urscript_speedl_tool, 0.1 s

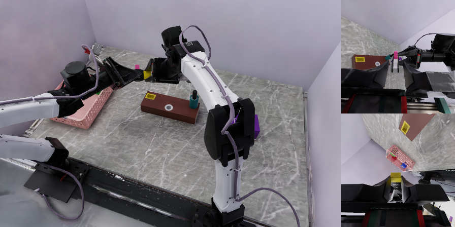R -80 544 609, -42 77 48, 5 55 -83, 30. L -129 531 601, 75 -3 66, 40 -78 -49, 46. Camera 799, 0 78 62, 100 1 0

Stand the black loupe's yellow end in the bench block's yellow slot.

speedl(in_tool([0.000, 0.000, 0.000, 0.00, 0.00, 0.00]), a=5) # right
rq_move(255) # right
speedl(in_tool([0.000, 0.000, 0.000, 0.00, 0.00, 0.00]), a=5) # left
rq_move(135) # left
